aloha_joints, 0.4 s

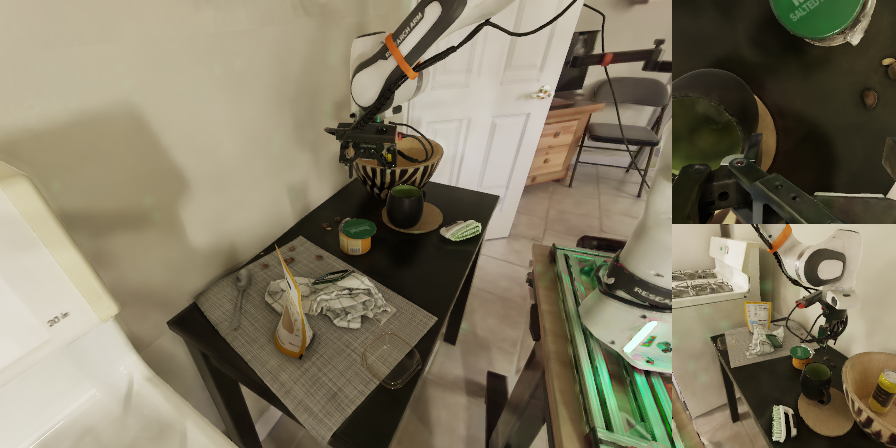R joints -2 19 -17 -117 5 138 60, 572 -191 154, 3 -4 -100, 99 14 2, 88. Camera 306 577 549, 36 -75 -55, -91 -40 -5
[-0.027, 0.329, -0.297, -2.048, 0.093, 2.402, 1.046, 1.00]

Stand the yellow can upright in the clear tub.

[-0.223, 0.421, -0.317, -1.761, 0.139, 2.171, 0.705, 1.00]
